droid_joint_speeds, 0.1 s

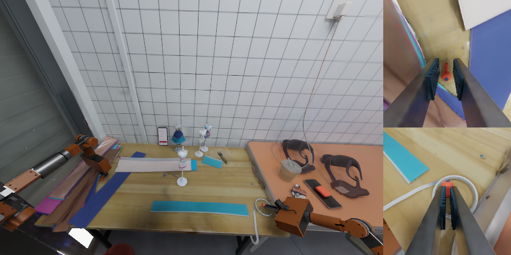R joints 88 -41 -93 -102 74 55 -37, 377 -396 43, 53 46 -71, 65 -76 -1, 5. L joints -129 -57 127 -70 -46 88 6, 575 542 32, 4 -2 -100, -39 -92 0, 19. Torso joints 141. Base. Camera 56 -1 739, 83 0 -56, 0 -100 2

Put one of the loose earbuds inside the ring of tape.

[0.01, -0.08, -0.06, 0.12, -0.01, -0.08, -0.11, 1.00, 0.07, -0.02, 0.00, 0.08, 0.03, -0.11, 0.04, 0.80, 0.000, 0.000, 0.000, 0.00]
